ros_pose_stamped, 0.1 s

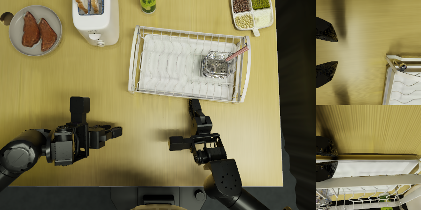R 390 -132 21, 79 16 -59, 60 -6 79, 9. L 277 160 76, 18 -33 -93, -10 -94 32, 41. Camera 301 -2 866, 8 0 -100, 0 -100 0
right_pose: {position: {x: 0.3901, y: -0.1318, z: 0.0205}, orientation: {x: 0.626, y: 0.635, z: 0.375, w: 0.255}}
right_gripper: {position: 0.0088}
left_pose: {position: {x: 0.2771, y: 0.1600, z: 0.0759}, orientation: {x: 0.981, y: -0.034, z: 0.096, w: 0.164}}
left_gripper: {position: 0.0413}

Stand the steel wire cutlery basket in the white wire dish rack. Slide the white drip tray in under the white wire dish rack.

right_pose: {position: {x: 0.3833, y: -0.1301, z: 0.0196}, orientation: {x: 0.625, y: 0.634, z: 0.377, w: 0.257}}
right_gripper: {position: 0.0000}
left_pose: {position: {x: 0.2771, y: 0.1600, z: 0.0758}, orientation: {x: 0.981, y: -0.034, z: 0.097, w: 0.163}}
left_gripper: {position: 0.0415}
